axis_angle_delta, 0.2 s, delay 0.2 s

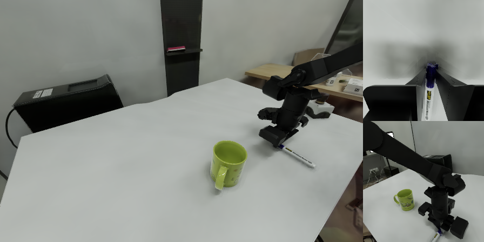R 428 -113 12, -1 0 -100, -1 -100 0, 13. Camera 286 378 381, 69 -45 -56, -55 -83 -2

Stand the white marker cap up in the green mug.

position: 2.9 2.9 3.0; rotation: -0.43 -0.88 0.18 8.9; gripper: 0.0
